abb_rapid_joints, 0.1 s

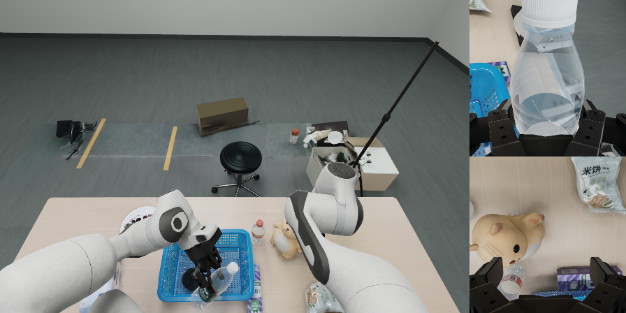R joints -6 -36 6 -152 4 116 40, 349 -248 304, -1 0 -100, -100 -3 1, 85. L joints -34 -36 22 -166 -31 105 49, 169 56 247, -54 -52 -66, -84 27 47, 55. Camera -74 1 1110, 68 4 -73, 8 -100 2
T_ROB_R: MoveAbsJ [-6.1,-36.1,5.8,-152.3,3.9,116.0,40.4], vmax, fine, tool0;
T_ROB_R: g_MoveTo 84.9;
T_ROB_L: MoveAbsJ [-34.0,-35.5,21.8,-165.7,-30.5,104.8,48.6], vmax, fine, tool0;
T_ROB_L: g_MoveTo 54.9;

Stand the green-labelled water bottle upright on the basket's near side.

T_ROB_R: g_MoveTo 84.7;
T_ROB_L: MoveAbsJ [-36.1,-35.0,24.1,-167.3,-30.2,102.7,57.4], vmax, fine, tool0;
T_ROB_L: g_MoveTo 40.4;
